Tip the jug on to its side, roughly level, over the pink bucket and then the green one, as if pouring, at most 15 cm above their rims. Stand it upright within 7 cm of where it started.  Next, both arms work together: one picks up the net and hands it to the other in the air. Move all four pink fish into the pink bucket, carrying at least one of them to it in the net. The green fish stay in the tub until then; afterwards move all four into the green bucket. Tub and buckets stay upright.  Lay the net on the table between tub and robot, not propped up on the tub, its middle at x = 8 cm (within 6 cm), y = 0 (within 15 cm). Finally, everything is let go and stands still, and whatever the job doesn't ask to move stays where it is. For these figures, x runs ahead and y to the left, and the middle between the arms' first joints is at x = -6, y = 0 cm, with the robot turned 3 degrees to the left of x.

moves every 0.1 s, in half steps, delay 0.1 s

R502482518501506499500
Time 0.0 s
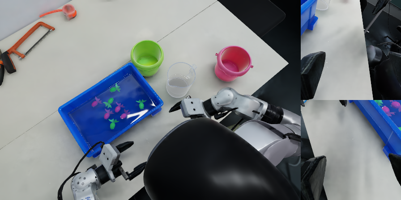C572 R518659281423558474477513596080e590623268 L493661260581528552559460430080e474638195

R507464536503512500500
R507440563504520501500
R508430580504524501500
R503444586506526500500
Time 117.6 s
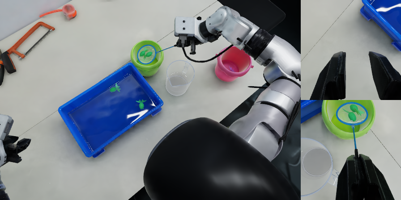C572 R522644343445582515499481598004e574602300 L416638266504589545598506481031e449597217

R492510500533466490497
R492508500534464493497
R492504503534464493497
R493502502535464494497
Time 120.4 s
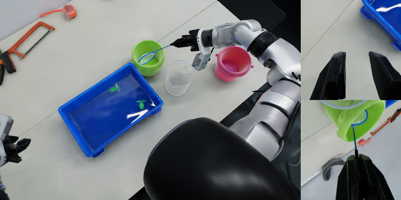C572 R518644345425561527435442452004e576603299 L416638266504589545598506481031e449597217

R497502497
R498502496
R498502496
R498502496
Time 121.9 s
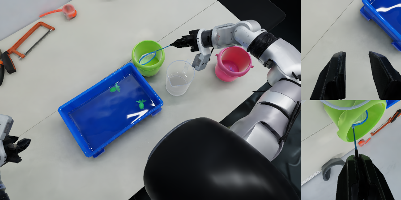C572 R518645345425561527435441452004e576603299 L416638266504589545598506481031e449597217

R504482501476524503497
R506474503472530504497
R506472500468532506497
R506472500465534506497
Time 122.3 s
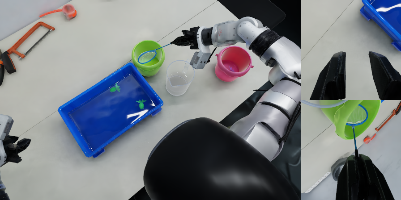C572 R518642346428563529430435469004e576601299 L416638266504589545598506481031e449597217

R504472498465534506497
R504472498465534506497
R506468500467534510497
R506466500465534512497
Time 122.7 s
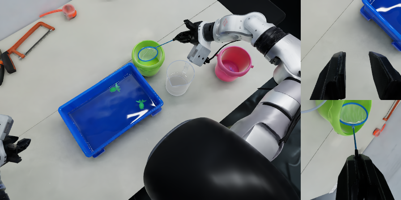C572 R520637346433567531429430498004e577598298 L416638266504589545598506481031e449597217

R507464498467532513497
R506460497467532516497
R501468487465528514497
R491470481464522516497
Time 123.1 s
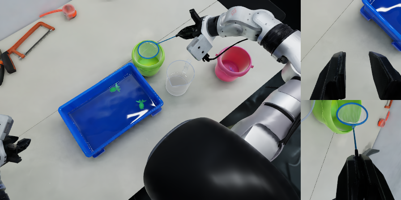C572 R522632345434569530436428525004e578593296 L416638266504589545598506481031e449597217

R476482464461512516497
R467494454458504516497
R459506441457496515497
R453512436457492515497
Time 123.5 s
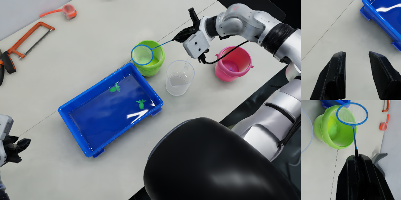C572 R517630339430569518444431546004e578592296 L416638266504589545598506481031e449597217

R469510456471494509497
R469514456472494507497
R465518447468492509497
R469516453472492510497
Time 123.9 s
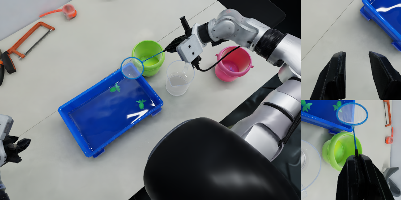C572 R511632331425566503447437557004e578596297 L416638266504589545598506481031e449597217

R469518451471492509497
R465520444468492509497
R469518448472492507497
R477518442473496506497
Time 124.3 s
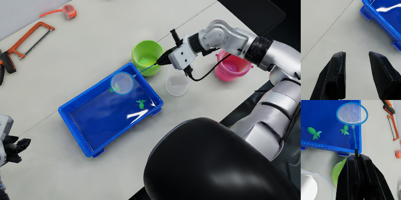C572 R504635322421560488448445566004e577602298 L416638266504589545598506481031e449597217

R481518432472496504497
R481516434473496506497
R487514431473498506497
R493516424472500504497
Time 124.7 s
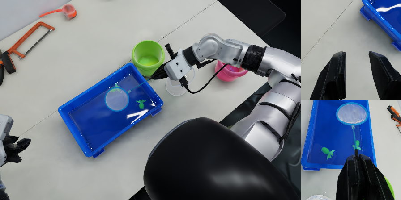C572 R501639311420556477448455572004e577604298 L416638266504589545598506481031e449597217

R496516418472498501497
R493518421473498503497
R495524420473498500497
R497530419473498500497
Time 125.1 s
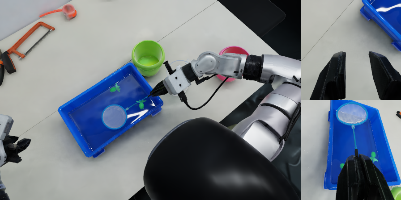C572 R500642299419551469449466579004e579606296 L416638266504589545598506481031e449597217

R497534419473496500497
R497540419473496500497
R497544419474496498497
R500548419476496497497
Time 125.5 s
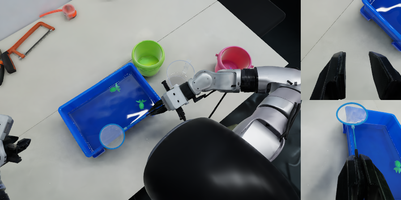C572 R499648286419544461449480584004e579612295 L416638266504589545598506481031e449597217

R500550419476494497497
R502550421477494498497
R503558428480494498497
R504568436483496498497
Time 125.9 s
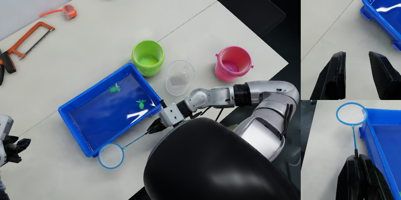C572 R498656273420539454448493585004e578621291 L416638266504589545598506481031e449597217

R503552452487494499497
R507558466493494499497
R507560474496494499497
R506554478
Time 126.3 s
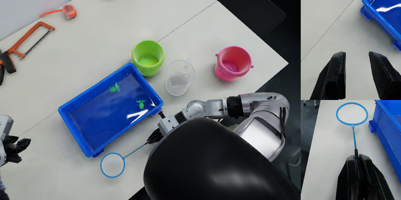C572 R498666268420536452448498585004e576628287 L416638266504589545598506481031e449597217

R509548481
R506538481
R505532480499494501497
R505526480499494501497
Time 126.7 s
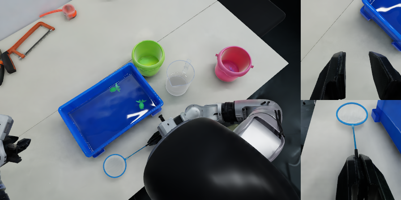C572 R498674268420537452448499586004e574633284 L416638266504589545598506481031e449597217

R503522479497494503497
R502514480497494503497
R503512479497494503497
R506516481
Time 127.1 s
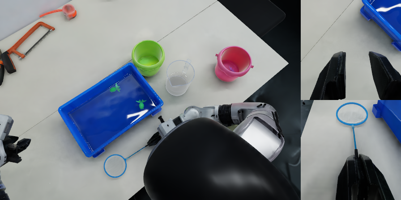C572 R498677268420536452448498586004e572635283 L416638266504589545598506481031e449597217

R507522480
R507522480498494496497
R507524480498494496497
R509518478498494496497
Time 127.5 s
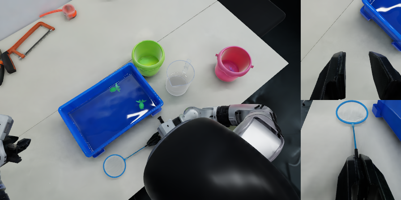C572 R498679268419534452448497585004e571636282 L416638266504589545598506481031e449597217

R510514480498494496497
R510510480498494496528
R510510480498494496528
R506504478497496497520
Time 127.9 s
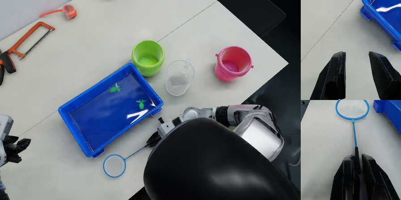C572 R498681268420536452448498585019e570637282 L416638266504589545598506481031e449597217

R506502478497494500500
R503498481
R501498487
R501500493
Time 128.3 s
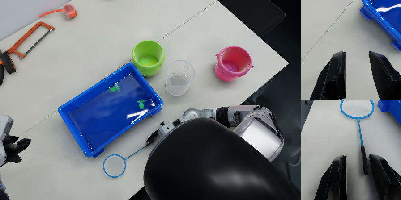C572 R499681266421536450446499584031e570637281 L416638266504589545598506481031e449597217

hold
hold
hold
hold
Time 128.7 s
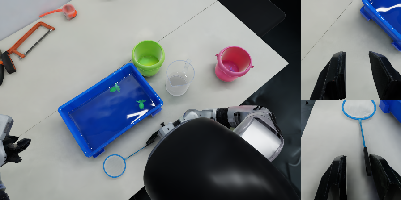C572 R499681265421535450446499584031e571637281 L416638266504589545598506481031e449597217

R500478500
R500458500501500499500
R497436500505496494500
R493426505509496490500
R493424502518490484500
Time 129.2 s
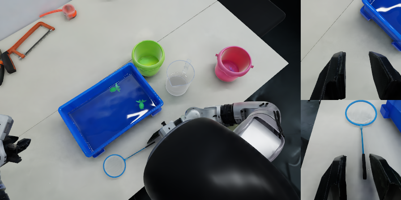C572 R500675265424540449444498583031e573633284 L416638266504589545598506481031e449597217

R493424499520484481500
R496434504526482475500
R499442507525482472500
R500460521527482470500
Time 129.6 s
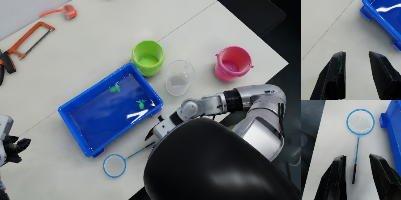C572 R499663266434555449435494576031e573625293 L416638266504589545598506481031e449597217

R500476535527482470500
R498490552527482470500
R497498562527482470500
R496506570528484469500
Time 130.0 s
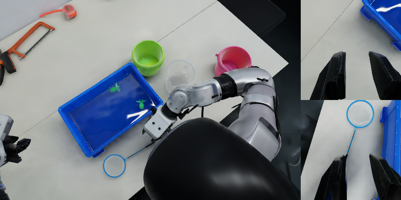C572 R498658272452573452424493565031e564619301 L416638266504589545598506481031e449597217

R492508574530484470500
R490506577531484472500
R490504577531484472500
R488502578533484473500
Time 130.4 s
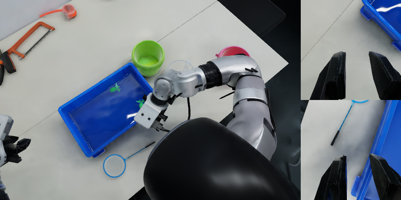C572 R497658283472587460416497553031e553614306 L416638266504589545598506481031e449597217

R487500580531484474500
R487500577530484476500
R488500573529486477500
R487498556523490486500
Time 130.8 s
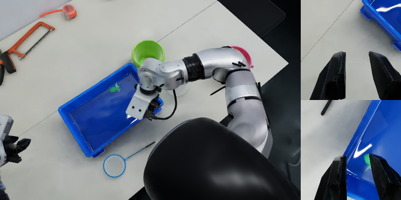C572 R495659294492596473410505542031e544609307 L416638266504589545598506481031e449597217

R491506540517496493500
R490510529511498499500e484486499
R487510523508498500500e484486499
R488508516506500500500
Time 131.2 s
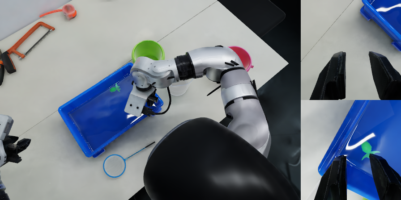C572 R496663300501598481408508538031e540608307 L416638266504589545598506481031e449597217

R486506512504500501500
R485504513504500504500
R485504516507500504500
R484504518507502504500
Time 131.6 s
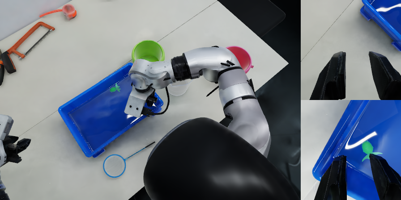C572 R496666300504598482407510536031e538608307 L416638266504589545598506481031e449597217

R485498516507502504500
R485492513504502504500
R486488512505502507500
R486488512505502507500
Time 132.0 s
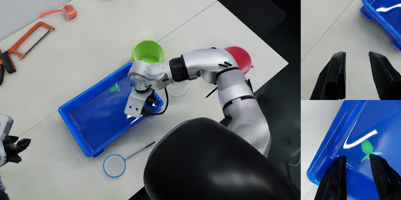C572 R495668301505599483407511536031e537609307 L416638266504589545598506481031e449597217

R486486512505502507500
R486486512503504506500
R486488512503504506500
R489492509
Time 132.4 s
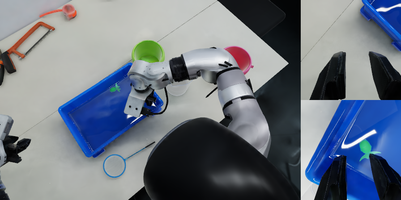C572 R495667301504599484407509536031e537609307 L416638266504589545598506481031e449597217

R494494503
R497496503
hold
hold
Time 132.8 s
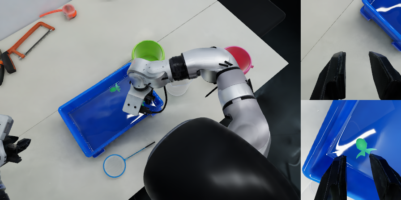C572 R494666302502599485408508538031e537608307 L416638266504589545598506481031e449597217

hold
R496508502504490498500
R490514502510482495500
R489524503512476492500
R492530503512476489500
R499532504509482490500
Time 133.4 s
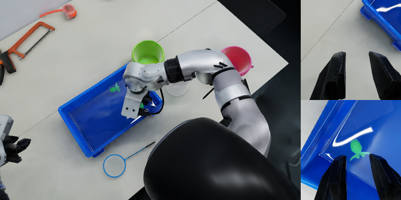C572 R491668302505599490404507528031e534609306 L416638266504589545598506481031e449597217

R502530507508490494500
R504530504504496496500
R506532500
R506534497
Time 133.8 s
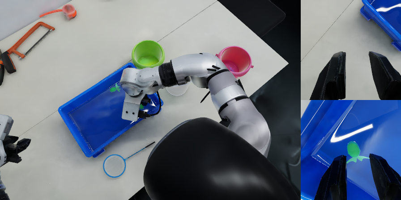C572 R491672303508600494403509522031e531611304 L416638266504589545598506481031e449597217

R507534498
R507528498
R507522498
R504514498501498499494
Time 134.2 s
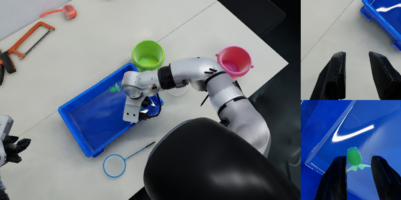C572 R491677303508600495403509522031e530613303 L416638266504589545598506481031e449597217

R506510497500498497494
R506508497500498497488
R504506496499500499488
R504506496499500499488
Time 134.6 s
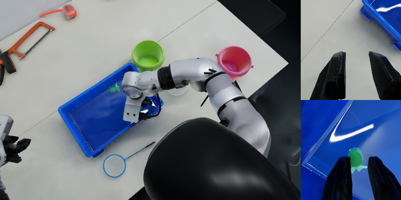C572 R491678303508600495403509522019e530614303 L416638266504589545598506481031e449597217

R506506497500500497491
R506506497499500499492
R506506497499500499493
R504506496499500499495
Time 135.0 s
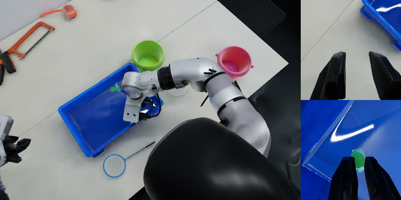C572 R491678303508600495403509522014e530614303 L416638266504589545598506481031e449597217

R504506498499500499504e497494500
R503478500
R501450499
R500410497
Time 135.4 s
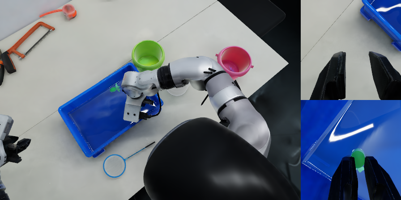C572 R491676304508600496403509522014e530611304 L416638266504589545598506481031e449597217

R495388493
R498376493
R500374492
R499418489
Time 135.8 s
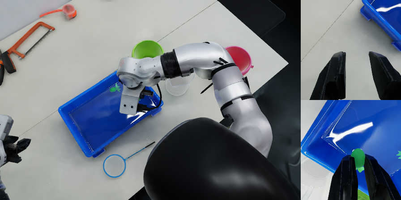C572 R491657305508600497403509522014e532602306 L416638266504589545598506481031e449597217

R499462489e500472500
R501492493e499486499
R501496496
hold
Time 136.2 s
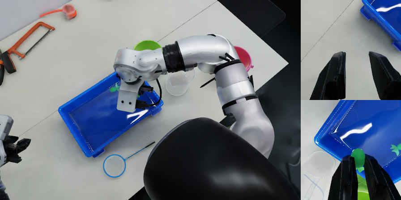C572 R491650304509599495403510522014e533596306 L416638266504589545598506481031e449597217

R499496499
R499494499
R497496500
R499496499
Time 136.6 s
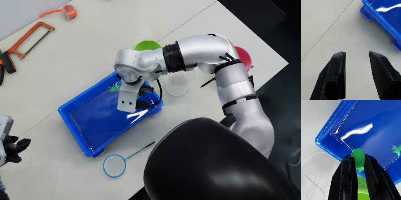C572 R491650304509599495403510522014e533596306 L416638266504589545598506481031e449597217

hold
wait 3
R502502521504508504500
R506504544507516507500
R512506567512524511500
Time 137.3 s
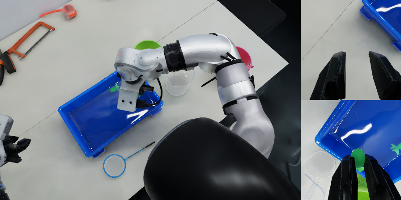C572 R491649305507600495403508524014e534596307 L416638266504589545598506481031e449597217

R515508579515528511500
R512508567513524509500e520492505
R512508570513524509500e517492502
R518510576513528509500
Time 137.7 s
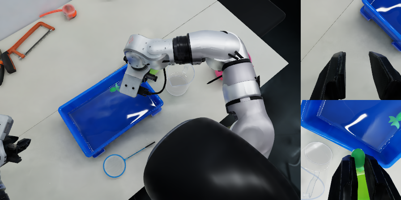C572 R493650317500600502408499539014e538595308 L416638266504589545598506481031e449597217

R516510566510524509500
R518510567510524509500
R518510576512528511500
R516508569512526508500
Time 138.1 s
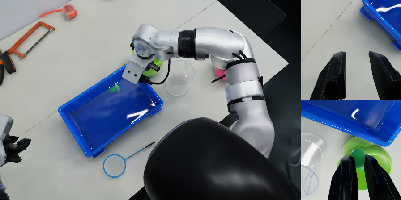C572 R495651328494599509415490552014e540595308 L416638266504589545598506481031e449597217

R515512570513526509500
R515516576513526509500
R512532567512522508500
R508542556510516507500
